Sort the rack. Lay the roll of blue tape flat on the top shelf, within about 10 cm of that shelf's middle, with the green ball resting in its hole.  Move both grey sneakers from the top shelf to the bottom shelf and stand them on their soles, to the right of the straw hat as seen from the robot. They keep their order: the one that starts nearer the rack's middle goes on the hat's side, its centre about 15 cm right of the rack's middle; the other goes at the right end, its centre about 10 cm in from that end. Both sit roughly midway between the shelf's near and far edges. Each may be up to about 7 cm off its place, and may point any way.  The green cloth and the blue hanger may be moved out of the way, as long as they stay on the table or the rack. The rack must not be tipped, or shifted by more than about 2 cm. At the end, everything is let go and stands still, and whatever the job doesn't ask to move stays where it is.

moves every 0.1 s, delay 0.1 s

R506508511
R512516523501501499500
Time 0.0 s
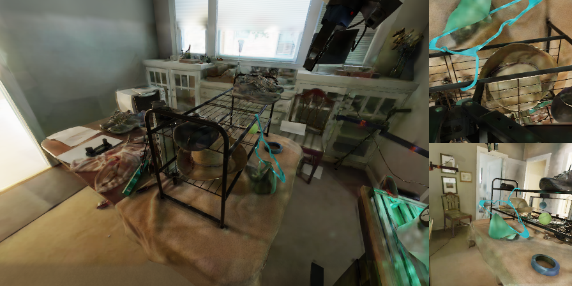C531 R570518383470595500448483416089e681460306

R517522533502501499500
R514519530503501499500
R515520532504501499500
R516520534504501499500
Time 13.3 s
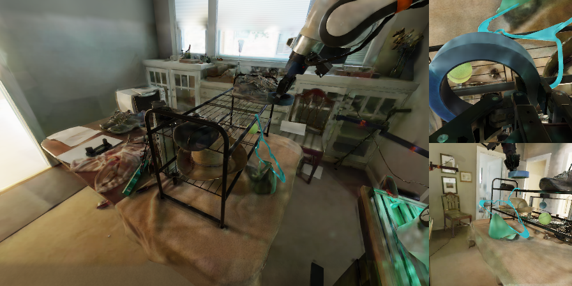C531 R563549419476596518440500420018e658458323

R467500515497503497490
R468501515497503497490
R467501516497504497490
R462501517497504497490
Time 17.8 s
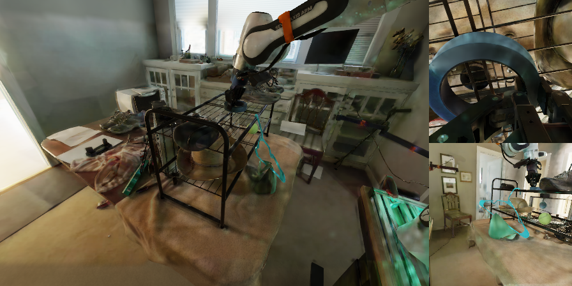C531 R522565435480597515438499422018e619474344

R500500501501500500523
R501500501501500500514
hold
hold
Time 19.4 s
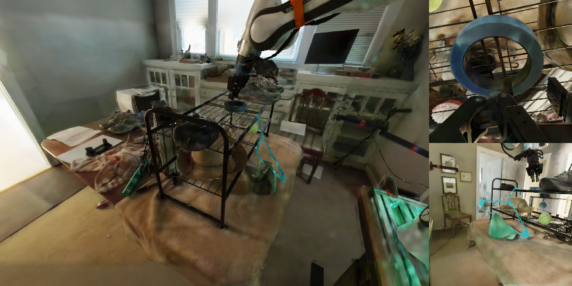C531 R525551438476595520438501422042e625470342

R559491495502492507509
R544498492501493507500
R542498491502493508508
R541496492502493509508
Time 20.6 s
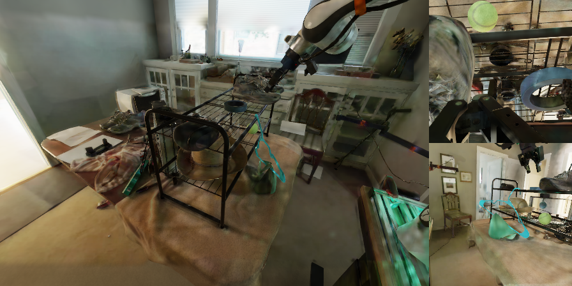C531 R564546444457587524449498414067e651459330

R544492497505492510507
R536492497504494508500
R537492497505494508507
R537492497505493509507
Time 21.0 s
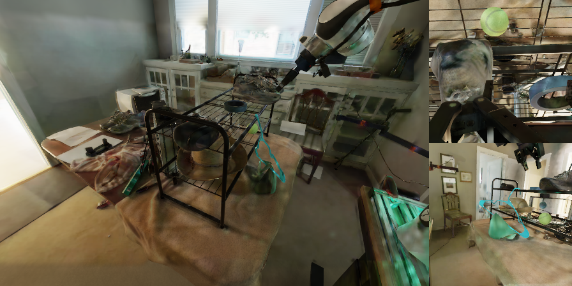C531 R576545445450583525453498412074e658458327

R540493499506493510508
R544499500507493513507
R543504499507492514508
R531504496506493512508
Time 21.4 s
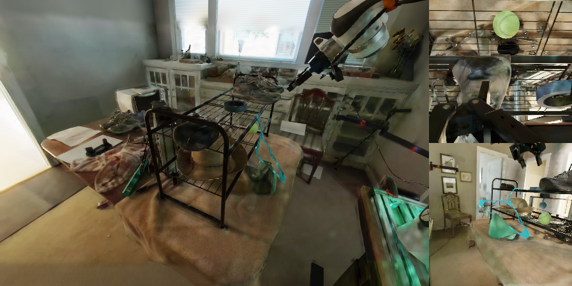C531 R589545448442577527457499410085e663458325

R522513494506493513500
R513520494507493516500
R507518495506494513500
R504525497507495512500
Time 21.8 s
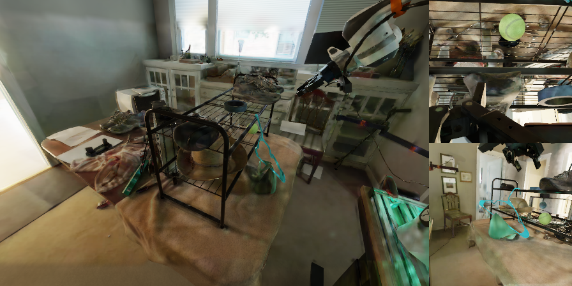C531 R598551448432568528460498408089e666458326

R498530500507496513500
R495535502507497513500
R495541504507497512500
R494543507508498512500
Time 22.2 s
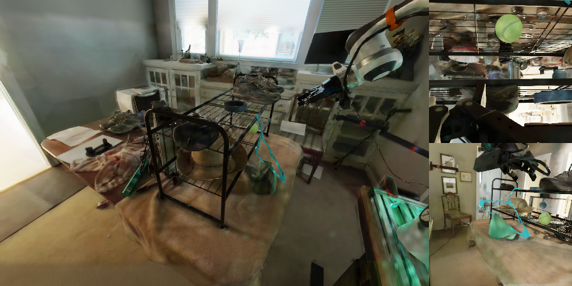C531 R600561446423557530462497408089e663459331

R493544508509498512500
R494533509508499509500
R492533512508499508500
R489532514508499509500
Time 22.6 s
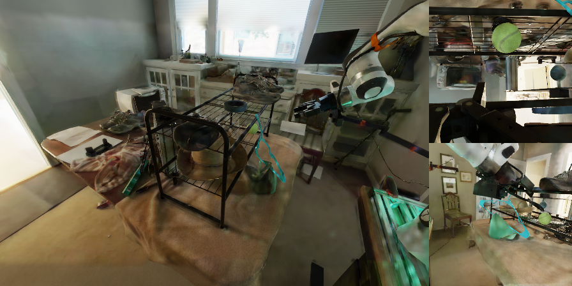C531 R598575445417547531463496407089e651462340

R487532516508499510500
R479532521507500508500
R471530525507500506500
R466526527507499505500
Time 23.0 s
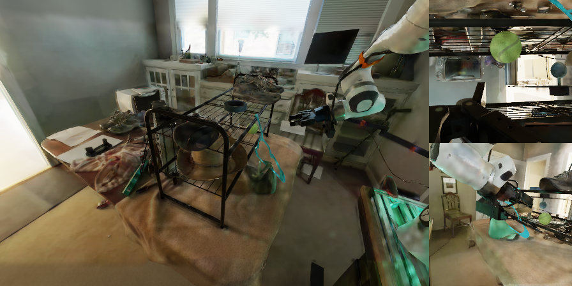C531 R595585446414539533463496407089e639467348

R465519527506499504500
R469512526505499503500
R475506524505500503500
R479500522505500503500
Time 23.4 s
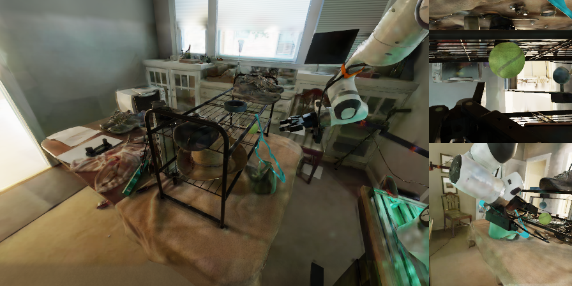C531 R585593450413538532464497407089e629474354

R483498520505501503500
R485497518505501503500
R487497517504501503500
R487497516504501503500
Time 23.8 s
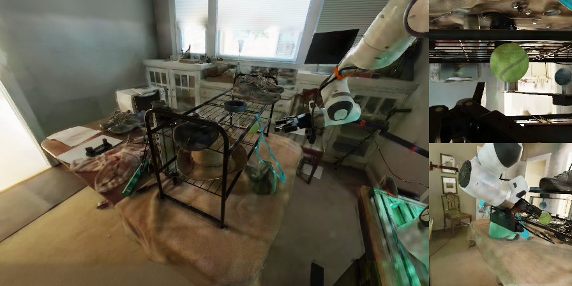C531 R581594452413538532465498407089e626477356

R488498516504501503500
R487498515504501503500e490510505
R490497514503501503500e490509504
R491496513503501503500
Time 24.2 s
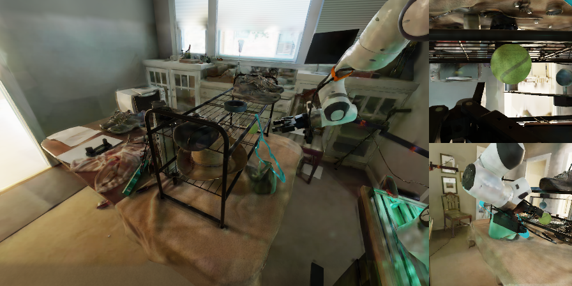C531 R578596453413537532464498407089e625478357

R493494511503501503500
R494493511503501503500
R495492511503501503500
R495492511503501503500
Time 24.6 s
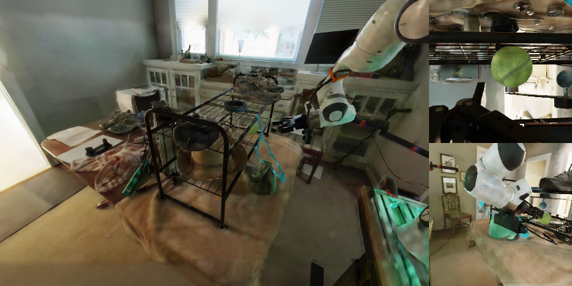C531 R578596454413537533464498407089e623479357

R496494508503500502500
R497497505
R498499502
R500500501
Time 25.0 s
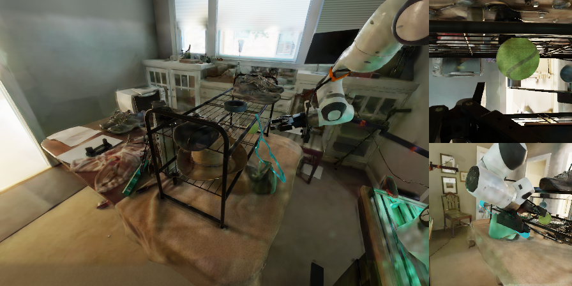C531 R577594456412535534464499407089e623480357

hold
hold
hold
hold
